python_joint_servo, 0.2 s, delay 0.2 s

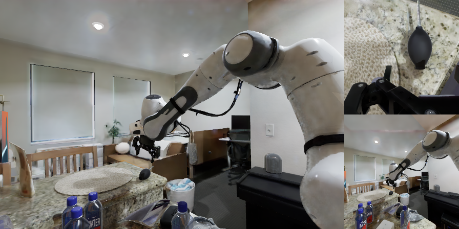R joints -27 23 23 -102 -33 149 -93, 750 -97 239, 45 -19 -87, -85 -39 -35, 87. Camera 42 414 458, 70 -71 1, -71 -70 -1
arm.servo_j([-0.475, 0.408, 0.404, -1.789, -0.578, 2.608, -1.622])
arm.gripper.move(0.087)

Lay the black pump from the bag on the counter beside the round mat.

arm.servo_j([-0.504, 0.381, 0.430, -1.817, -0.554, 2.583, -1.648])
arm.gripper.move(0.088)
